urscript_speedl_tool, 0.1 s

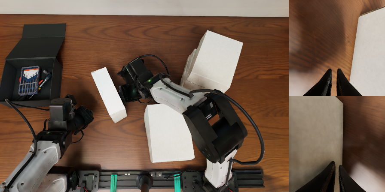R -70 752 257, -59 80 4, 74 53 42, 3. L -191 751 184, 26 81 53, 73 -52 44, 5. Camera 790, 3 94 33, 100 -3 0

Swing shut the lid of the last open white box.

speedl(in_tool([0.001, -0.003, 0.002, 0.00, 0.00, 0.00]), a=5) # right
rq_move(246) # right
speedl(in_tool([-0.002, 0.003, 0.001, 0.00, 0.00, 0.00]), a=5) # left
rq_move(243) # left
